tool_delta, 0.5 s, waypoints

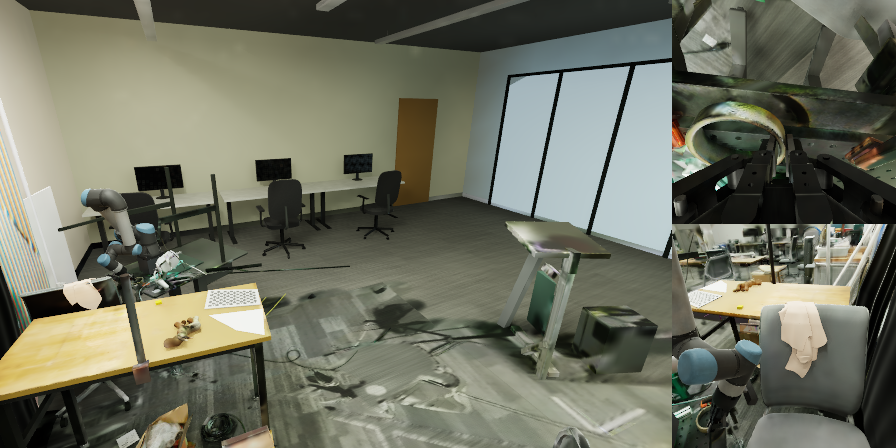R -1506 1196 2180, 21 82 54, -93 0 37, 8. Camera 1076, 0 33 94, 100 0 0

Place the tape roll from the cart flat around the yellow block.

R428416364508515516492
